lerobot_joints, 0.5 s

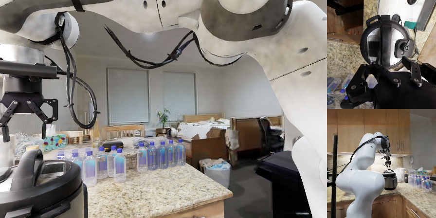R joints 30 22 4 -72 -4 97 49, 572 371 334, 3 -2 -100, 24 97 -1, 65. Camera 41 408 399, 71 -71 0, -71 -71 -3
{"j1.pos": 30.3, "j2.pos": 21.5, "j3.pos": 4.3, "j4.pos": -72.1, "j5.pos": -3.6, "j6.pos": 96.5, "j7.pos": 49.0, "grip.pos": 82}

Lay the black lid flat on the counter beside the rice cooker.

{"j1.pos": 29.9, "j2.pos": 17.5, "j3.pos": 4.3, "j4.pos": -85.8, "j5.pos": -3.4, "j6.pos": 107.0, "j7.pos": 49.3, "grip.pos": 78}
